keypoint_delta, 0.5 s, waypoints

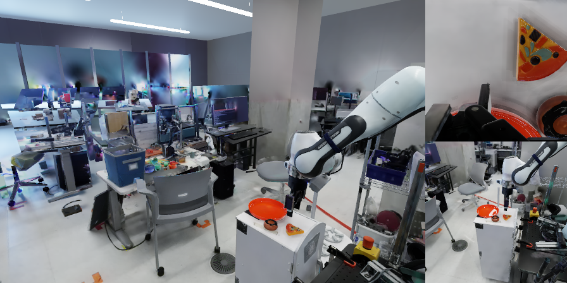R 337 541 855, -4 100 2, -66 -1 -75, 73. Camera 626, 0 27 96, 100 0 0

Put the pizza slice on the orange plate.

R490520480514499494505500491
